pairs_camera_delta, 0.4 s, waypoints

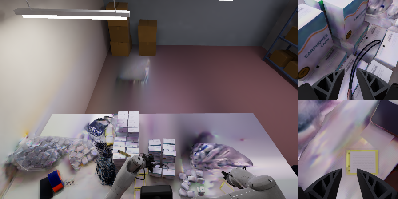R 601 629 1088, 17 56 81, 67 54 -51, 25. L 43 521 1168, 58 32 75, 46 64 -62, 30. Camera 1320, 3 -71 -71

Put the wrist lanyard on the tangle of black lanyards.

R: position x=+0 y=+0 z=+0 rotation rx=+0.0 ry=+0.0 rz=+0.0 grip=-1 | L: position x=+0 y=+24 z=+22 rotation rx=-0.2 ry=-0.1 rz=-0.1 grip=-1
